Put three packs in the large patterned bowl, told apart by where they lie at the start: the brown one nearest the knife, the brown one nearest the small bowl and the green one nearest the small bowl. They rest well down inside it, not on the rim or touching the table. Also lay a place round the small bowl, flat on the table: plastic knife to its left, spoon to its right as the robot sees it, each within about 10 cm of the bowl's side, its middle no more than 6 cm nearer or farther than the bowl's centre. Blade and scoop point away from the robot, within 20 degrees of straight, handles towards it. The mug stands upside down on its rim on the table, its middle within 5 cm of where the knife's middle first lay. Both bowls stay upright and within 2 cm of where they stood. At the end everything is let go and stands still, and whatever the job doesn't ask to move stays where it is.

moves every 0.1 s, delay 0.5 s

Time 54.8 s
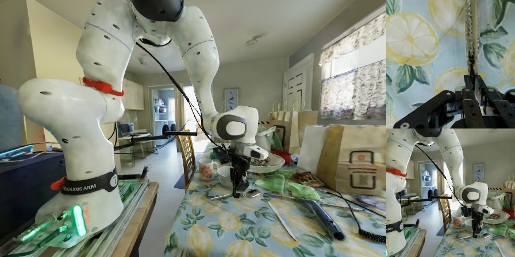C505 R538582369487599502495497600010e475428344

R505496493497499499490
R505496493497499499490
R504496493496499499514
R504496493496499499514
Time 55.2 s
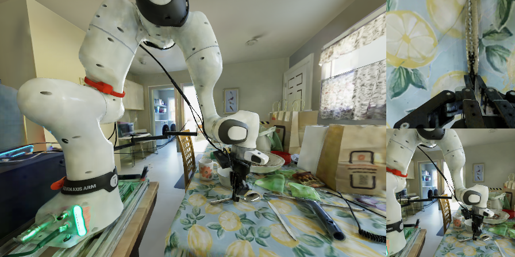C505 R538586370485599502494497600010e478431344

R503496494497500499514
R502496496497500499505
R500496498
R499496500
R498496501
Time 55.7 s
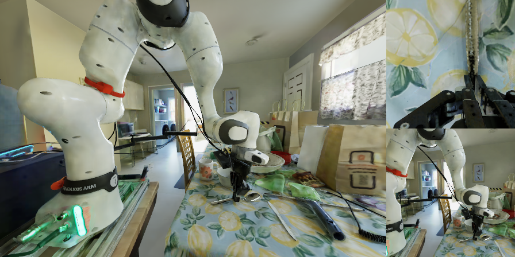C505 R539586369485599501493498600015e478431344

R498496500
R498496499
R498496498
R498497498
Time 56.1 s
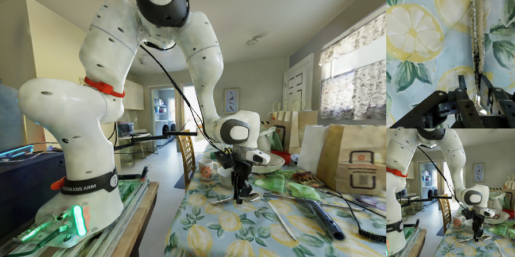C505 R540586368486599499492500600024e478431344

R497498498
R496499499
R496499499
R497500499
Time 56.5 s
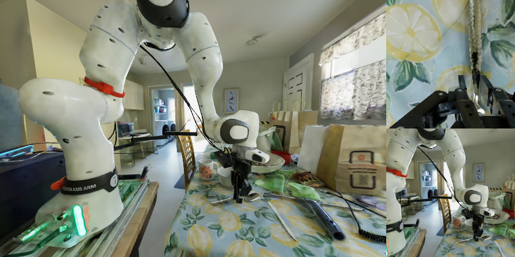C505 R540585369487599499492500600024e478431345

hold
hold
hold
hold
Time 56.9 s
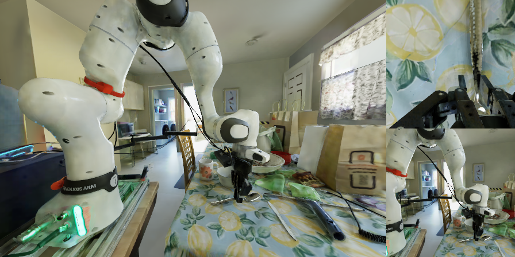C505 R540585368487599498492501600024e478430345

hold
R503488500
R504477500
R507470499501497500500
